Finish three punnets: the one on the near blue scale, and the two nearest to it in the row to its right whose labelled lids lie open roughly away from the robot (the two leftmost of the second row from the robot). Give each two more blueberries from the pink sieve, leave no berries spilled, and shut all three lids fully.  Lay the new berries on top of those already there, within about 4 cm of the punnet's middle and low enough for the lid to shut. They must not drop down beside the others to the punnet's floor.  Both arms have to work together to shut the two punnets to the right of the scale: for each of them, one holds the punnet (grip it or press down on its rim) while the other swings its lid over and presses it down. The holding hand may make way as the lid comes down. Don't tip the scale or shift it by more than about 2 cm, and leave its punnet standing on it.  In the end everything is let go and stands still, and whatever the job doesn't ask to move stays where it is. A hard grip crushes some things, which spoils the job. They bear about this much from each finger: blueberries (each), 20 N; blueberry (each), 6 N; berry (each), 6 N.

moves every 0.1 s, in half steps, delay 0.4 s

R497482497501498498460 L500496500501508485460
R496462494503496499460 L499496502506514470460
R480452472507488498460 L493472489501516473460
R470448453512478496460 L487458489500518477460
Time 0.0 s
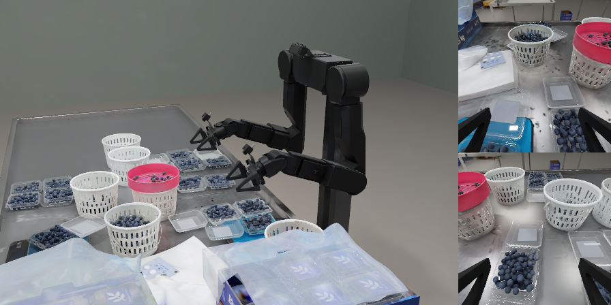C520 R463674745414539468466502594099e569682795 L502672639413538469467501594099e615682667

R460462439515474495473 L491468495501518475474
R456480439518474492490 L493472495501518473490
R470500455513482492500 L492478499502512484500
R466500458513484492500 L489480494499510485500
R467506450518478485500 L496494501503516474500
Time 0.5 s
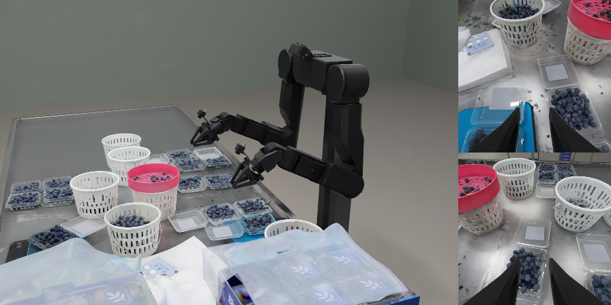C520 R461669739421548462457499590027e559681793 L503673639423562482480503598027e610680657

R464496457513482492500 L489490494500512481500e471468432
R464492459513484494500 L491488488499508480500e472458424
R468508452518480485500 L501498498501516468500
R468502459514484490500 L491492495501510479500
R462490459511484493500 L493490483496510477500e478400379
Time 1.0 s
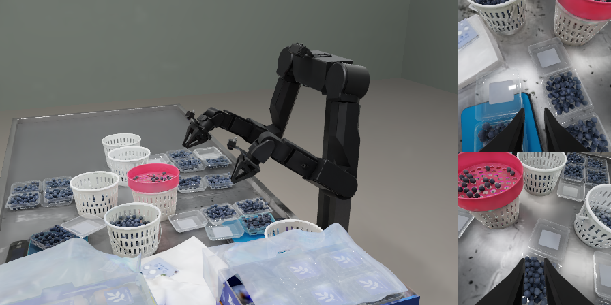C520 R454667725433560455441494580021e540677790 L503669640435576493493503600022e601675645

R468506448516478486500 L499498496503514469500e472376373
R468506459514484490500 L499494478489512477500
R464496457514484490500 L497494480495502492500
R470504447519476483500 L499510504e495472479
R473502458512484490500e438448484 L500510506e496464475
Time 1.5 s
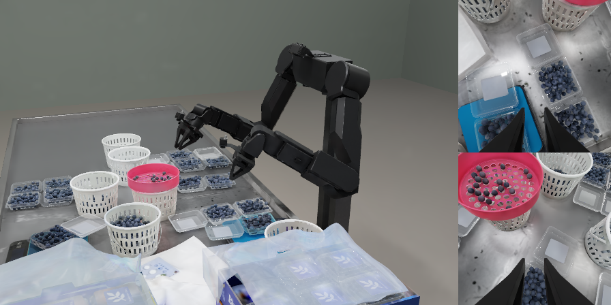C520 R448667714447571453428492569021e525670784 L502667642452588505505498600022e596660623

R472496460510486491500e440444485 L505504493496500494500
R476512460520478486500 L498492487
R455510454523480485500 L494496498e496462475
R453494447515484488500 L497498497e496452469
R475504453510488489500 L507504492
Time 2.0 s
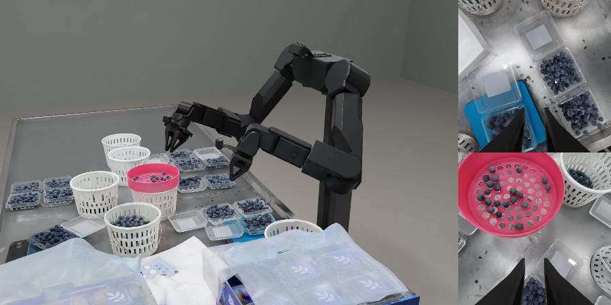C520 R442665702462580453417492555021e509658777 L502668640458591504509500600022e593646611

R484518462511488487500e461434467 L506506500
R482522472513486488500e462430471 L501506509e497462480
R474514484516488491500 L501506509e494454475
R480508484510492491500 L503496492
R492516487507494492500 L499492497
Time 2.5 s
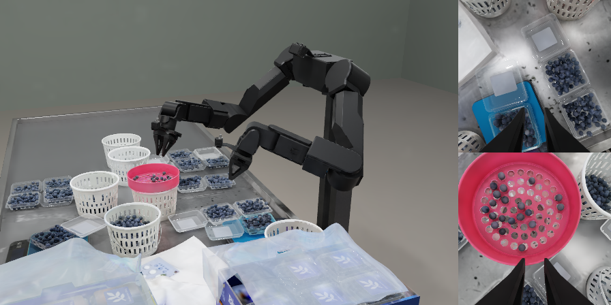C520 R436666690477588459408495540021e496643768 L502666638458591502508501600022e592640607

R496520492506494494500 L500496506e495466483
R495520496506496496500 L499498504e495460479
R492514497506496496500 L505498493
R493510495508496496500 L503502499
R493510495507496498500 L501504504
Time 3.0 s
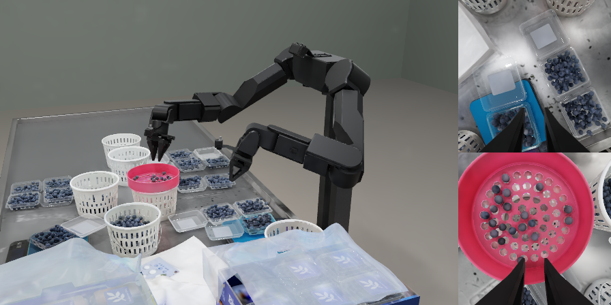C520 R432669685487592464405498530021e490630761 L502667639459591503508500600022e592636604

R496508499 L501504504e496474488
R497506503 Le498474489
R496502505 L501496492
R496498505
R495496502
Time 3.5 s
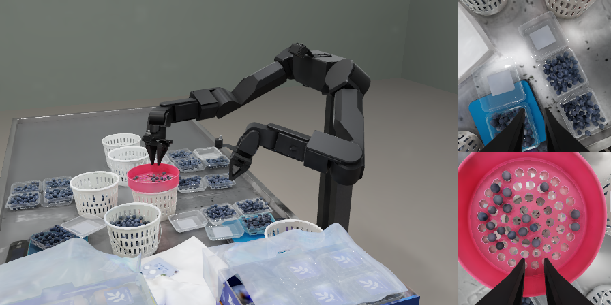C520 R432672683491594466404500526021e488624756 L502667640459591504508500600022e591632602

R496496501
R495496502
hold
hold
hold
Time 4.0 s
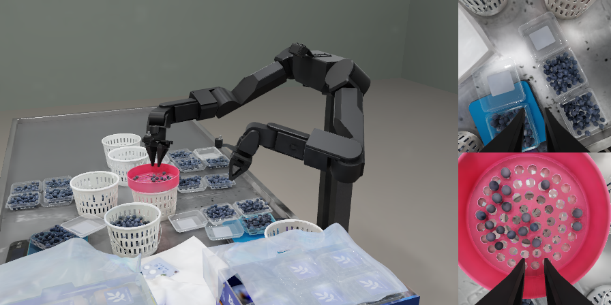C520 R432673683491594467404500526021e488623756 L502666639458591503508500600022e590629601

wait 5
R499506496500510500500
R499510491500520500500
R508514484498520499500
R515520478497520497500 Le499480491
R516516480497510497500 Le499480491
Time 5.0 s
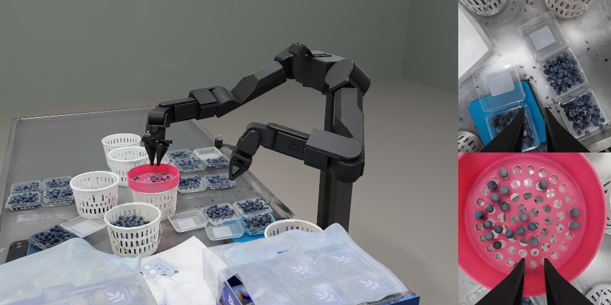C520 R431672684490594468404500528021e488623756 L502667639458591503508500600022e590629601

R512508490 L501498496
R505514493
R501526492 L501502504
R503530491 L499500504
R504532495 L501502504
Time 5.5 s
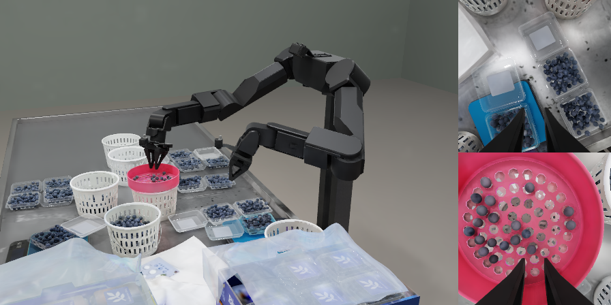C520 R430674682486595471409499542021e490626754 L502667639458591503508500600022e590626600

R499520497 L501502503e498480493
R499516497 Le496478492
R501512498 L502498494
R501510498 L500496494
R501506498
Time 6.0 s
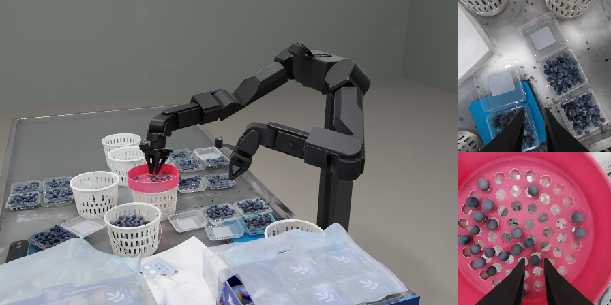C520 R430679680486594469409500542021e490625751 L502667639458591503508500600022e590626600

hold
hold
hold
R503500499500500500489 L483502513500504500500
R503500499500500500489 L462500522501506498500
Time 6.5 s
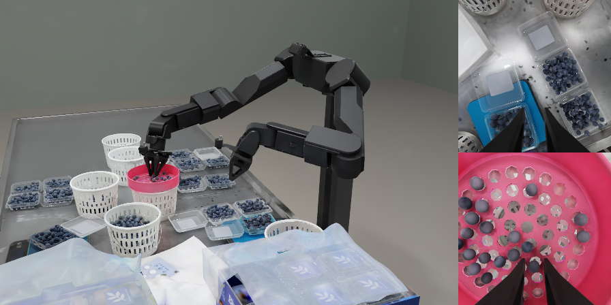C520 R430681679486594470409500543021e490622749 L502667639458591503508500600022e589624600

R503500499498500499494 L439500533501506498500
R502504501 L424506545501508496500e412502526
L434510540501506496500e421494525
R502488505 L436506530499504496500
R505474510 L433510533499506496500
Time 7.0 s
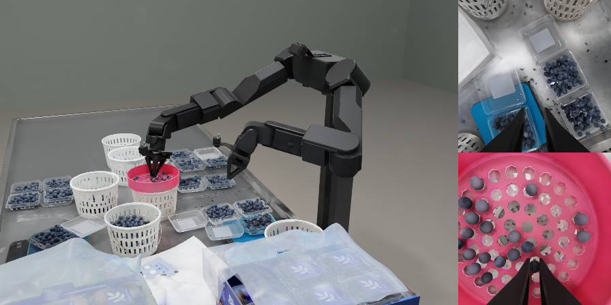C520 R430681679486594470409500543010e490622749 L499665640458591503510501600022e586623600

R504466506495502502500 L426510546501508496500
R503458520495504502500 L427508544502506494500
R508450526496504501500e499528551 L427508537500506494500e422484540
R508444524495504502500e497520550 L427506537499504496500e424478540
R508460541502506507500 L427506537498506495500
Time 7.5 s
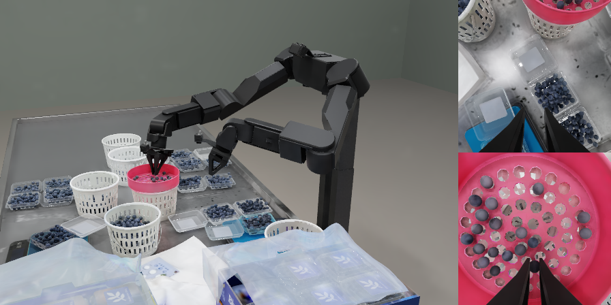C520 R431678680487595472409500542010e490625751 L483666649460592506517501599022e569622606

R523480542497510503500 L429508542500508494500
R530496547496510501500 L428510540500506494500
R530504553496512501500 L428506540500504494500
R529506561497516503500e518542573 L428506540499502496500
R533514563497516503500e518538579 L430506541499504496500
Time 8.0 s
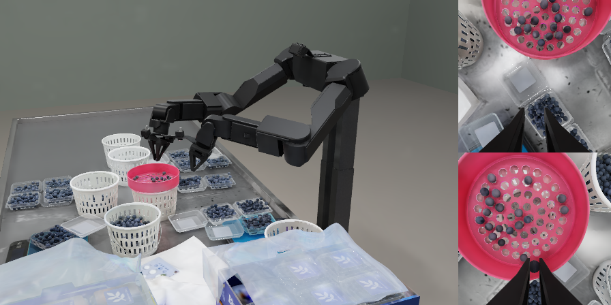C520 R434668687485595473412499548010e491631761 L467666658464593508524501597022e552619615

R534528570503514503500 L435512538500506494500e439474563
R538534559500514500500 L440516531500504494500e445474563
R540536553500514500500 L442518524498502495500
R536534558500516500500e522520568 L459526519
R529530566499518502500e517508576 L476532515499500496500
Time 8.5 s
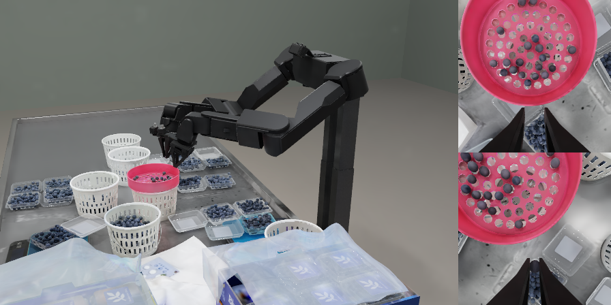C520 R440670701481595474421501561010e495643776 L452666668468594510531500595022e538616627

R529532572505514504500 L484534509
R540540559502514501500 L489524507
R543540552500514500500 L496514511
R535532549500514500500e519502558 L500508513
R515514540501510503500e499480551 L498508512
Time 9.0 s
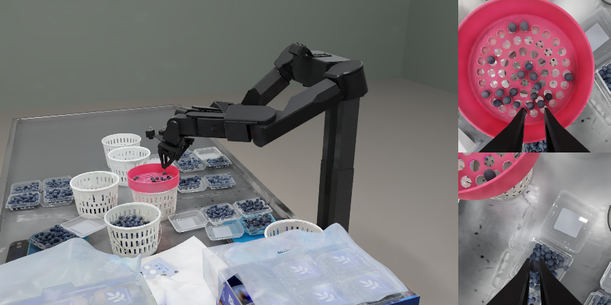C520 R448679716478595478432501573010e501649791 L442670672470595511534500594022e529612638

R509518533506502502500 L498508512
R505518515499504502500 L498508512
R510524512498504499500 L500506513
R515530516501504498500e501492522 L502506507
R510520512e491482520 L501506503
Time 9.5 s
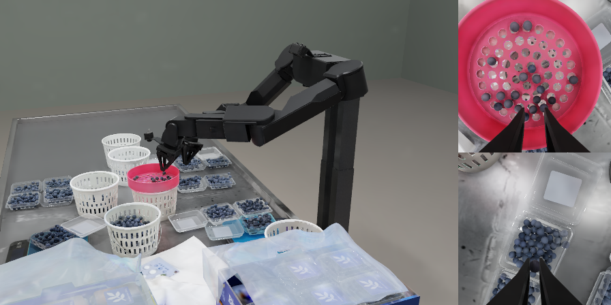C520 R455688728477596483441500581010e507652802 L441671671470595510533500594022e528612640

R502512511 L500504500
R489500500
R491506497
R494512500e484482503
R494514500e484480503
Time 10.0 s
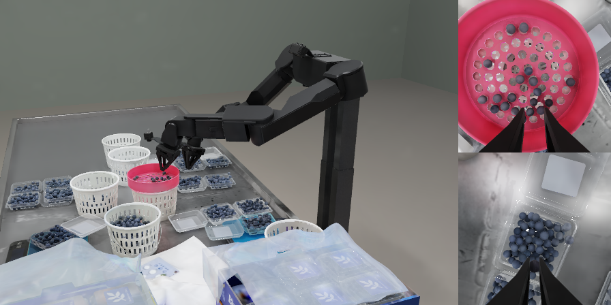C520 R458694730477596484444500583010e508651805 L441672673471595510534500594022e528613641

R488514510
R484508515
R491506514
R492502510e492488505
R492502510e492488505
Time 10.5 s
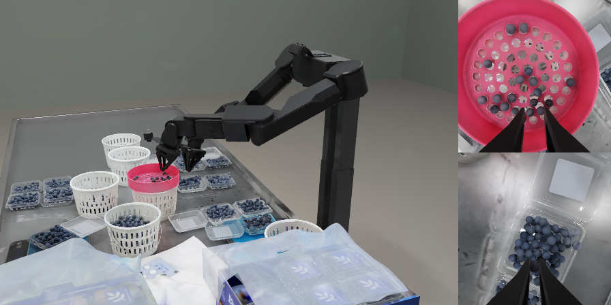C520 R458695727476595481442502582010e506650805 L441672673471595510534500594022e527613641

R492498510
R494498504
hold
hold
hold
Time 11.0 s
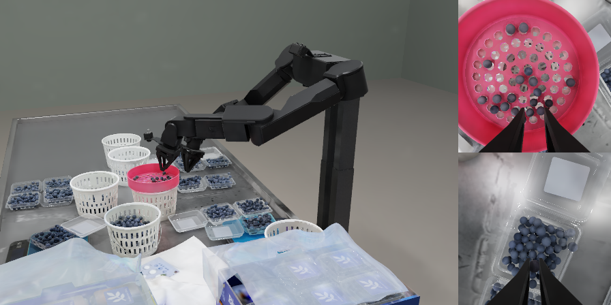C520 R457696729476595482443501582010e505648805 L441672673471595510534500594022e527613641

hold
hold
hold
hold
hold
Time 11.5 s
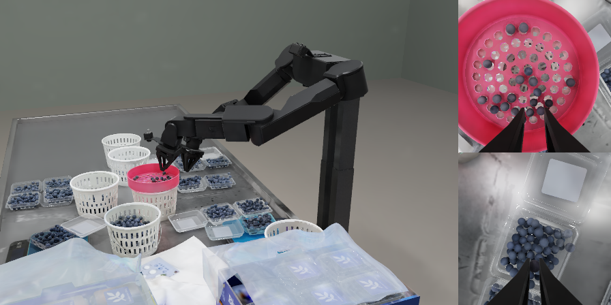C520 R456696729475595483443500582010e505648805 L441672673471595510534500594022e527613641

R497508497 L497512503
R491516495 L493524508
R491524490501502498500 L494534511
R490526488 L497540509
R497526480 L499542502
R500524483 L499540497
R501520485e494498487 L499532496
R503518486e493498489 L501526496
R502510490 L503522497
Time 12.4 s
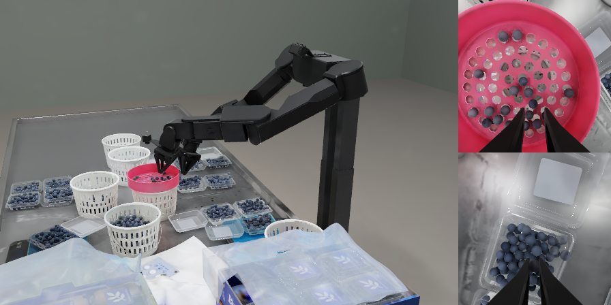C520 R453700730475595484445499584010e504648804 L438676675470595511534500594022e525613645

R502506490 L505520498
R505502487 L504516499
R505502487 L506514500
R505500485497498501512 L506512502
R507500486498500499512 L506510502
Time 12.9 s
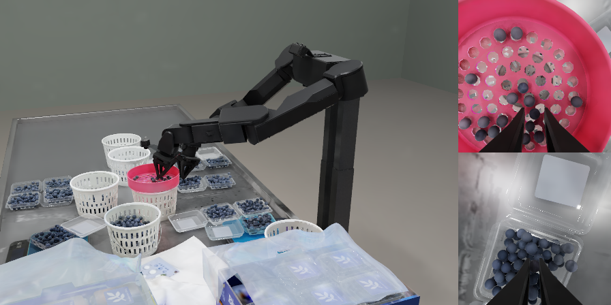C520 R452704729475596484445499583010e504648803 L437680675470595511534500594022e524614648

R507500488498498499507 L506512500
R505500493 L504508501
hold
hold
L500500500500502500489
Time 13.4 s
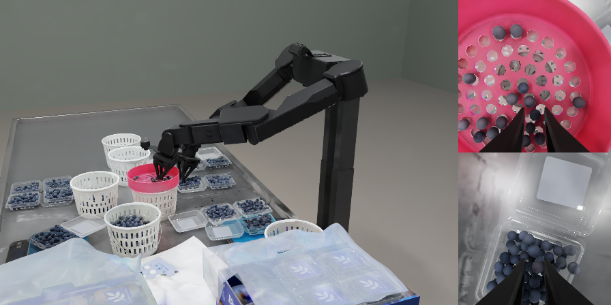C520 R452704728475595483445500583021e504648802 L437681675470595511534500594022e524615649

L500500500500500500489
L499500497500500500494
hold
hold
hold
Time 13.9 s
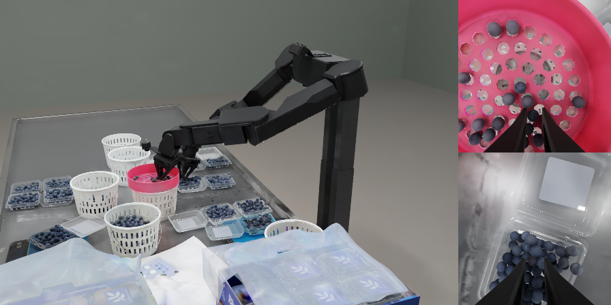C520 R452704727475595483445500583021e504649802 L438682675471595511534500594014e524615649

R504480501
R509458503
R501434479499502504500 L507476498
R489420460498504506500 L512454496
R474406425495502507500 L526426492
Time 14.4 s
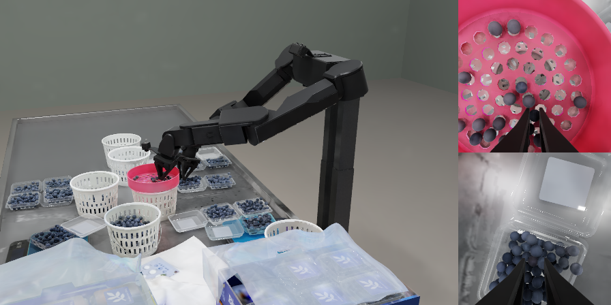C520 R452704728475596484445500583021e503648801 L438682675471595511534500594011e524615648

R473404399494500506500e447452423 L538414467
R479422405496500505500e451450425 L544426454504502508500
R478440432501502503500 L546444461504504508500
R477456451502506501500 L557464467503506503500
R484474469 L537474481505504504500
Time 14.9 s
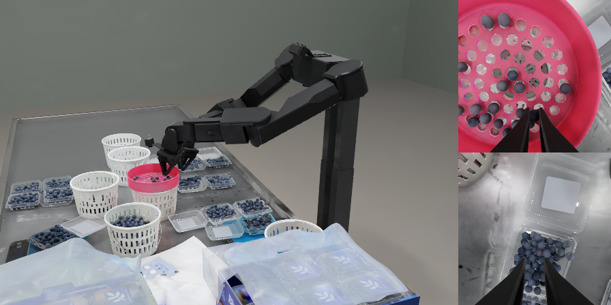C520 R451690721475595485449500586021e499644797 L443677676474596509535500594011e527615644

R485470460e475456463 L543490475506502502500
R482468457501504503500e472446454 L558502470504502499500
R472450443502504505500 L572506454502502501500
R483462453 L550500461
R485482452502504501500 L548498468504502501500
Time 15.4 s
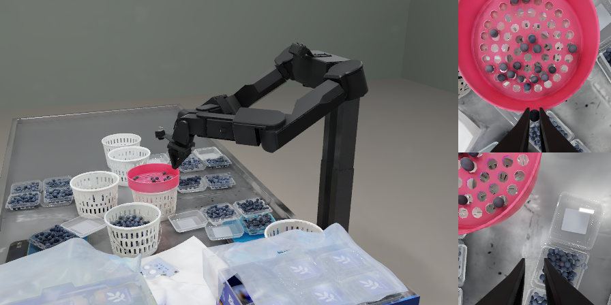C520 R448677705474595483450502587021e491636783 L452668667471595510537502593011e537614627

R480490450502506501500e488460438 L556498469504504501500
R472480437501506503500e489448424 L570504459
R477472451502502505500 L554504458e552490455
R480492461 L550500467504502501500e548486460
R478512462502506501500 L558502468
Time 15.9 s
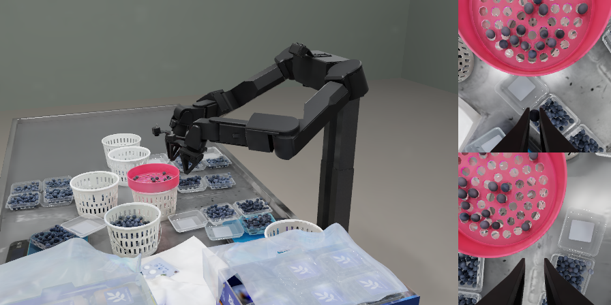C520 R445671694473595484453502588021e488628772 L464670660471595510538501592011e547616618

R473512456502510501500 L571502458
R487500459 L555506460
R487504476 L558512470501504498500
R481514493e501484479 L560506471502506501500
R477522500503506499500e502486477 L576510461
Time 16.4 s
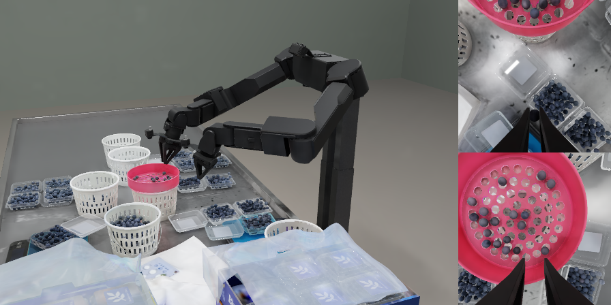C520 R440670683470594485456500590021e487622759 L476672651471595512540501592011e558615609

R480508501505504504500 L559508460
R493500495 L556506469501502498500
R498494495 L557504472
R496494499 L574510461503502499500
R496494499 L560506458
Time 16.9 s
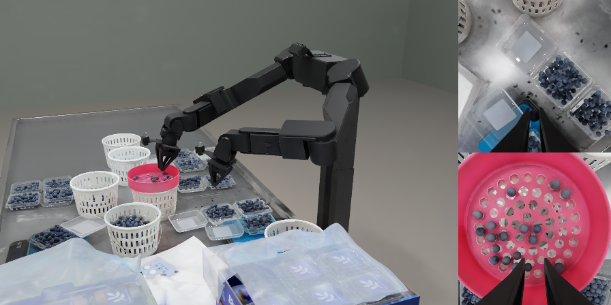C520 R438674677471595485457501590021e489620751 L489675642472595511541501591011e572614602

R496494499 L555504465501500498500
R496494499 L559504472
R497496497 L575510463501504498500
R499496497 L560506462
L555504467e557490491
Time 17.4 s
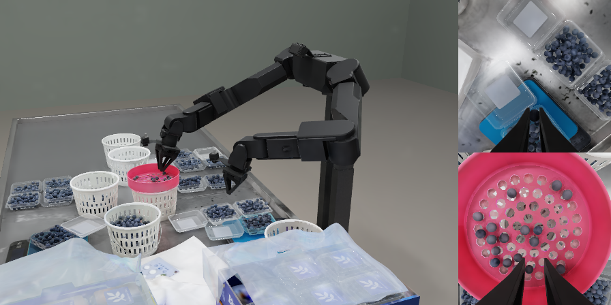C520 R437674677470594486458500591021e489620750 L501678634472595512542501591011e584612597

L559506472e560490492
L567508463502500501500
Re496488501 L544496461
Re496488501 L529500474
R497498503 L524508485499502502500
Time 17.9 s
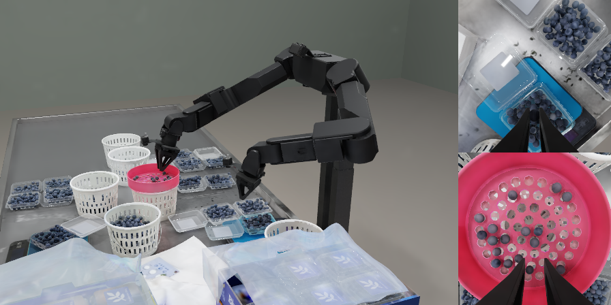C520 R437673677470594486458500591021e489619749 L513681628473595515546499589011e595609595

L530514483
L526508475
L516510480
L507514486
L509516488
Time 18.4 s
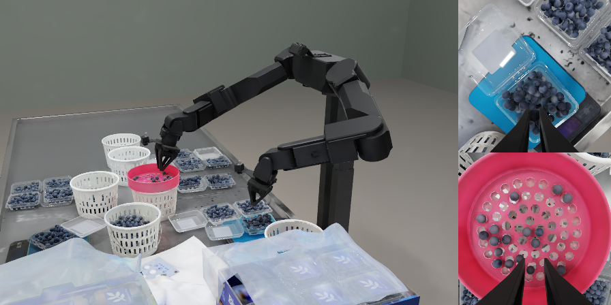C520 R437673676469594486457499590021e489618749 L521684624473595516547499588011e602607594

L505516491
L505518493
L503520497
L503516503
L503510503
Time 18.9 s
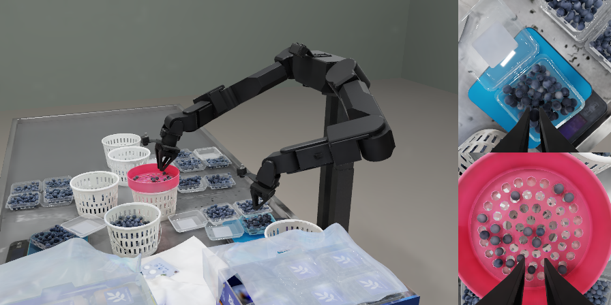C520 R437673676470594486457500590021e489618749 L523686621472595515546500589011e604607594

L503504499
L503504499
L503502499
hold
hold
